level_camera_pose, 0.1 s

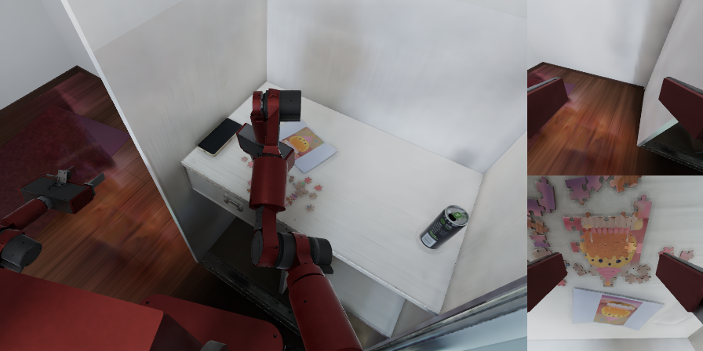R 16 745 558, 10 99 12, -80 0 60, 92. L -536 757 544, 23 40 89, 97 -1 -25, 92. Camera 802, 0 81 58, 100 0 0
R504686389510599512420500560092 L366689386523540589597499475092

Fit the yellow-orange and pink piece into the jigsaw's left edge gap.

done
